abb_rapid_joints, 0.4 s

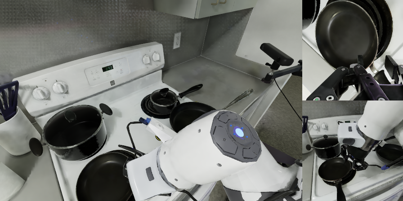R joints 27 4 21 -128 -31 155 -43, 437 457 135, 43 19 -88, -80 -36 -47, 41. Camera 287 548 589, 54 -54 -64, -71 -71 0
MoveAbsJ [27.0,3.7,20.7,-128.2,-30.6,154.8,-43.3], vmax, fine, tool0;
g_MoveTo 41.1;

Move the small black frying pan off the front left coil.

MoveAbsJ [27.7,10.8,18.2,-127.1,-41.1,159.4,-34.9], vmax, fine, tool0;
g_MoveTo 41.7;
